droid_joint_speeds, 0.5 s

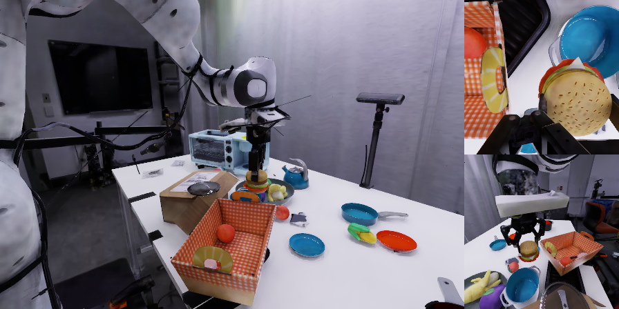R joints 13 11 -4 -116 4 127 62, 576 107 182, -2 4 -100, 81 58 1, 63. Camera 117 -400 446, 56 78 -27, 80 -59 -4

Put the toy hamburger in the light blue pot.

[0.10, 0.09, 0.04, 0.04, -0.01, 0.07, 0.20, 0.74]
